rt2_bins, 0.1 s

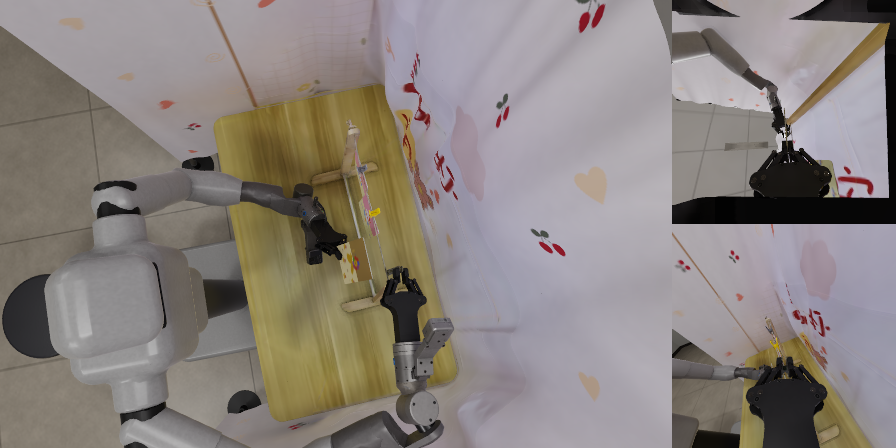R 552 -30 535, 13 97 -22, 95 -19 -27, 11. L 445 36 325, 32 -75 58, 89 3 -46, 2. Camera 419 -20 1446, 3 12 -99, 98 -19 0

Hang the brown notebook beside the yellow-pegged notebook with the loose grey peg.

0 127 128 128 127 128 128 255 127 128 127 127 129 128 255
